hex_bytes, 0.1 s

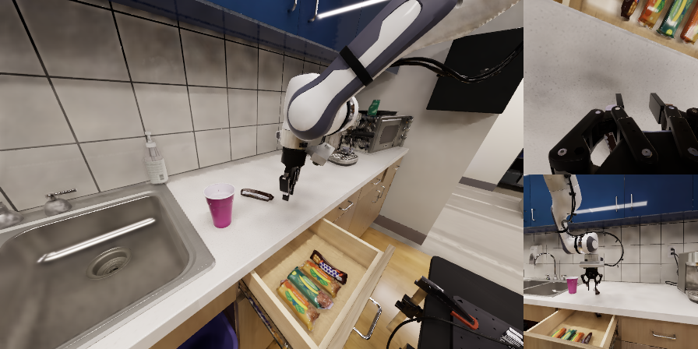R 98 293 477, -2 100 1, -48 0 -88, 39. Camera 553, 1 42 91, 100 -3 0

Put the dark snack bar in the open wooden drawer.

74F7D58037FE8027AA8FA
